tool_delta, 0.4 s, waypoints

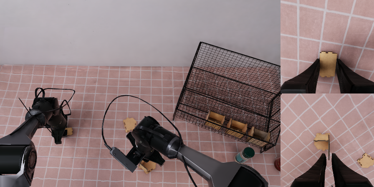R 19 839 211, 1 100 -1, -76 2 65, 12. L -292 925 327, 0 100 -1, -12 1 99, 30. Camera 939, 0 88 47, 100 -1 0

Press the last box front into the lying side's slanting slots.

R500500500500500500499 L500500481499500500490
